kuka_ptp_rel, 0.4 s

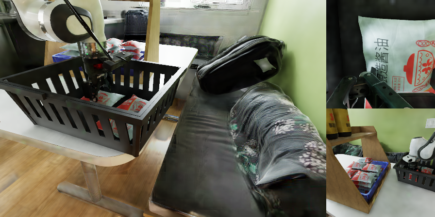R joints -14 32 12 -128 -18 160 -100, 533 6 11, 0 0 -100, -93 -38 0, 71. Camera 248 -528 323, 67 54 -51, 65 -76 4

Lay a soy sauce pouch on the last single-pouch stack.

PTP_REL {A1 -2.43, A2 -5.87, A3 2.96, A4 -1.87, A5 2.33, A6 -3.90, A7 -1.74}
GRIP(31.9)
